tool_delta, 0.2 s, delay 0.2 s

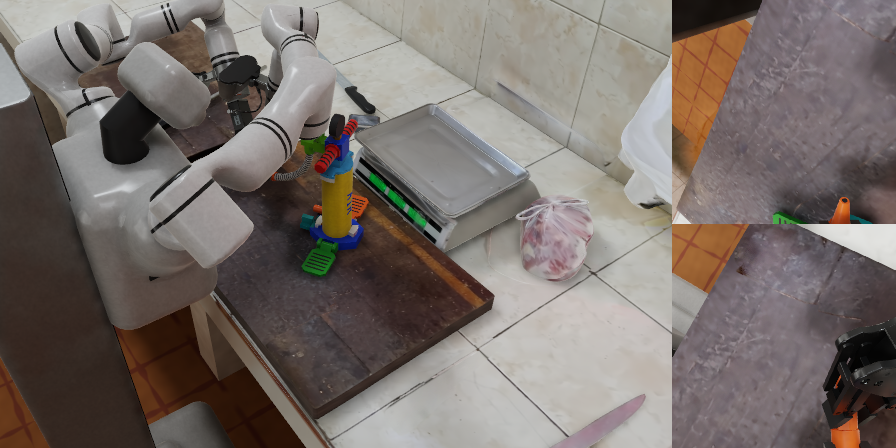R -129 857 1069, -18 98 4, 41 4 91, 17. L -157 861 1085, 27 73 -62, 37 52 77, 17. Camera 1010, 0 68 73, 100 0 0

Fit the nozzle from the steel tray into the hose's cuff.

R501500500500501500487 L498500501501500499513
